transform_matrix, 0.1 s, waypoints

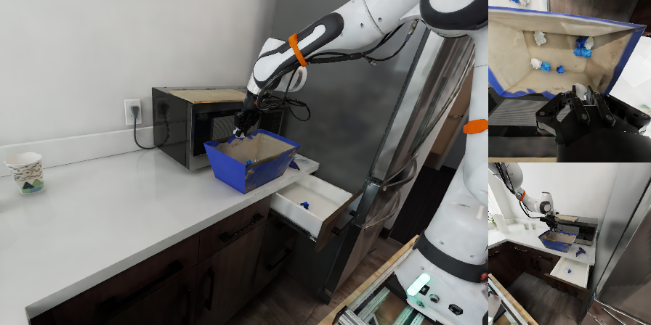R 669 126 207, 26 9 -96, -25 97 2, 32. Camera -27 661 496, 70 -57 -43, -58 -80 13
matrix: -0.932 -0.251 0.262 0.669 -0.235 0.968 0.091 0.126 -0.276 0.023 -0.961 0.207; gripper: 0.032

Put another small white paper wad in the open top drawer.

matrix: -0.944 -0.238 0.230 0.645 -0.230 0.971 0.062 0.118 -0.238 0.006 -0.971 0.211; gripper: 0.000
